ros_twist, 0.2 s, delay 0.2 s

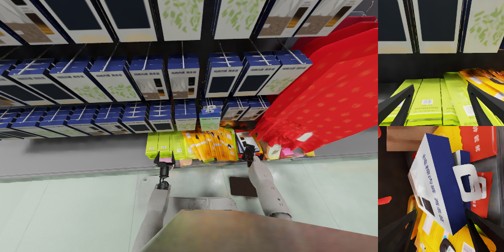R 525 -409 103, 69 -23 -69, -67 16 -72, 85. L 443 223 247, 99 1 14, 1 -100 0, 89. Base. Camera 160 60 1038, 54 0 -84, 0 -100 0

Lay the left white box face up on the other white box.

right_twist: {linear: {x: -0.085, y: 0.063, z: 0.078}, angular: {x: -0.09, y: -0.05, z: 0.35}}
right_gripper: {position: 0.086}
left_twist: {linear: {x: 0.000, y: 0.000, z: 0.000}, angular: {x: 0.00, y: 0.00, z: 0.00}}
left_gripper: {position: 0.089}
cmd_vel: {linear: {x: 0.000, y: 0.000}, angular: {z: 0.00}}
